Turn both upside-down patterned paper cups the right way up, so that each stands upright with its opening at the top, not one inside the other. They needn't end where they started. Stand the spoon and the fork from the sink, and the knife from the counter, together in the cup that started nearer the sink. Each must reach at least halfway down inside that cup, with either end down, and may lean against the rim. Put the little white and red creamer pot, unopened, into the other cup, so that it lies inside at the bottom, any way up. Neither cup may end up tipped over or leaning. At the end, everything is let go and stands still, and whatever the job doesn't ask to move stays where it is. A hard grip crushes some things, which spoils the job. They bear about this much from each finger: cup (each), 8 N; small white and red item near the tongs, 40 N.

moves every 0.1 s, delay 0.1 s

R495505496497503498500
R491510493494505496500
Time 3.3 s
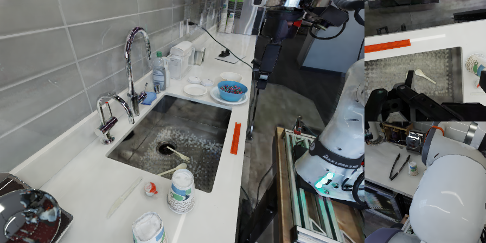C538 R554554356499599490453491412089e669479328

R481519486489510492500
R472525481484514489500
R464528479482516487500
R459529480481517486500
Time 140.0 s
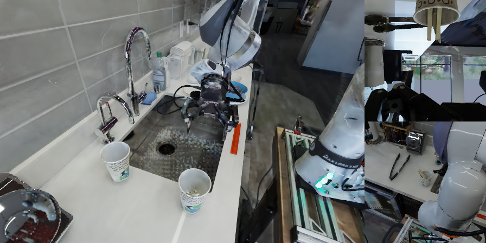C538 R517580329480542412598500478089e606466353

hold
hold
hold
hold
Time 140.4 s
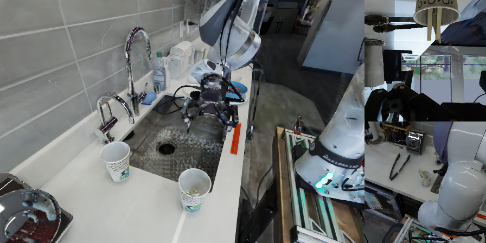C538 R517580329480542411598500478089e606466353

hold
hold
hold
hold
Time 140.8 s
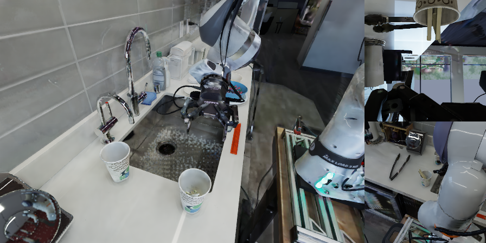C538 R517580329480542411598500478089e606466353

hold
hold
hold
hold
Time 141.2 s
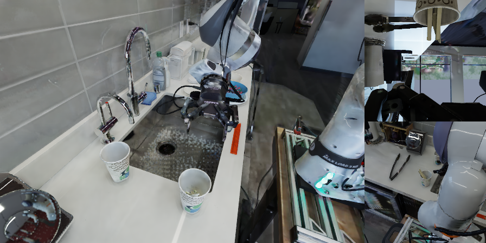C538 R517580329480542411598500478089e606466353

done
